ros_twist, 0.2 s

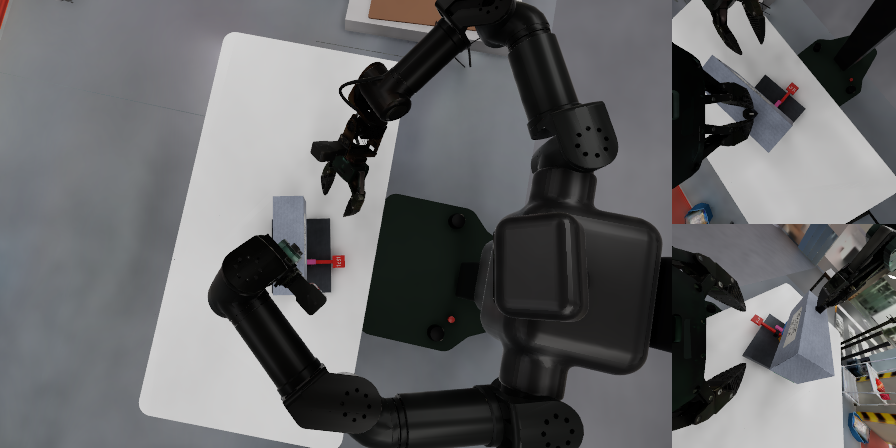R 401 -93 120, 16 75 -64, 67 -56 -49, 94. L 479 70 215, 0 0 -100, 57 82 0, 22. Camera 368 57 1193, 2 -11 -99, -98 -22 1

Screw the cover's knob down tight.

right_twist: {linear: {x: 0.000, y: 0.000, z: 0.000}, angular: {x: 0.00, y: 0.00, z: 0.00}}
right_gripper: {position: 0.093}
left_twist: {linear: {x: 0.004, y: -0.001, z: 0.000}, angular: {x: 0.01, y: -0.03, z: 0.00}}
left_gripper: {position: 0.035}
